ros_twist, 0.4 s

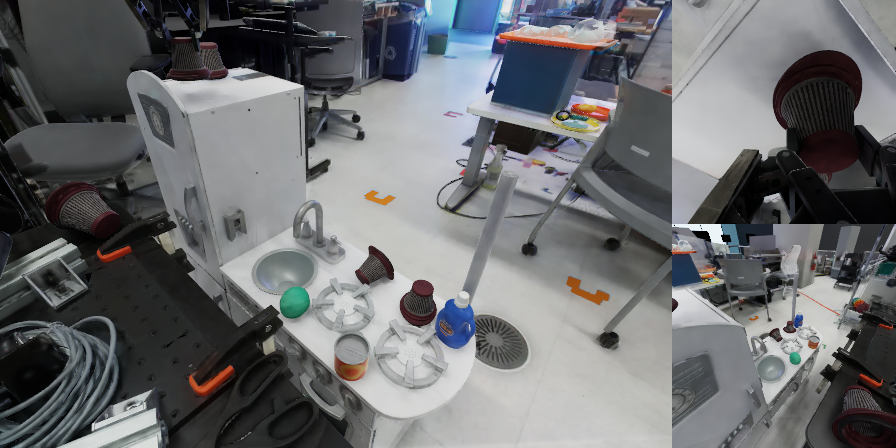R 553 396 479, 22 25 -94, -75 66 0, 47. Camera 232 -334 595, 59 56 -59, 70 -71 3

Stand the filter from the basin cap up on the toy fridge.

twist: {linear: {x: -0.006, y: 0.105, z: -0.010}, angular: {x: 0.06, y: -0.04, z: -0.03}}
gripper: {position: 0.007}
